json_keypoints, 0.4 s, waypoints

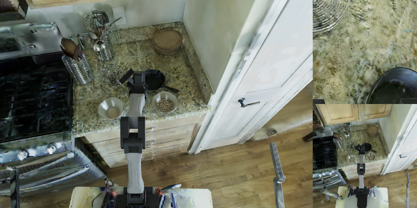R 605 -14 19, 78 15 -60, 50 -72 47, 23. Camera -88 -86 966, 52 -1 -86, -2 -100 0
{"arm": {"points": [510.8, -32.6, 90.8, 594.0, 1.6, 8.4, 615.9, -29.9, 28.9]}}

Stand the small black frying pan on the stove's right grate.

{"arm": {"points": [510.8, -33.6, 87.2, 599.2, -8.1, 9.6, 609.3, -22.6, 18.9]}}
